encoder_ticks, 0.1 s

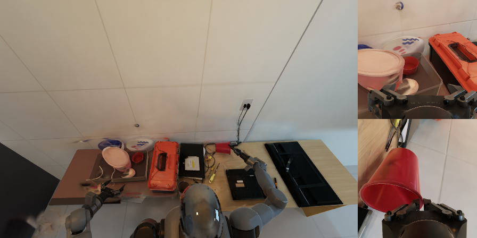R joints -22 36 -27 41 -66 31 60, 638 -418 126, 78 63 0, -22 28 93, 8. L joints 130 -52 -111 -121 -52 34 51, 302 461 273, 78 -30 -55, -36 -93 0, 103. Camera -75 68 1272, 68 -3 -73, -5 -100 -1
1796,2453,1742,2516,1300,2402,2729,8,3522,1457,788,670,1452,2434,2633,103

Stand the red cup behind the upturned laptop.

1792,2429,1750,2556,1317,2405,2704,0,3522,1457,788,670,1452,2434,2633,103
